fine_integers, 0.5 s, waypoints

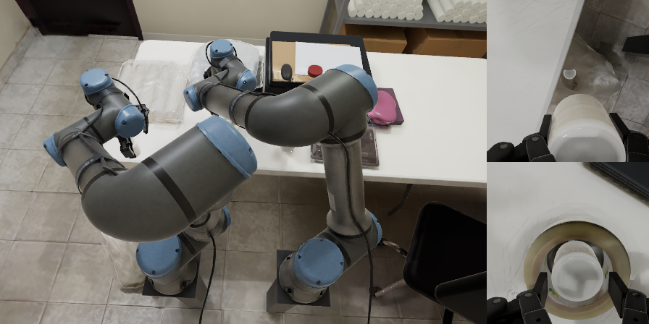R 594 92 68, -1 0 -100, 50 -87 0, 59. L 355 387 138, 0 0 -100, -94 -34 0, 54. Camera -181 -4 972, 52 1 -85, 5 -100 2
59394,9182,6845,-30343,-8101,83,5876,35504,38700,13830,-25725,17962,8,5428

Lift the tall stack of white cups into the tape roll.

55454,7968,14845,-28247,-8253,-5735,6504,40875,31980,13830,-26527,16750,12,4045
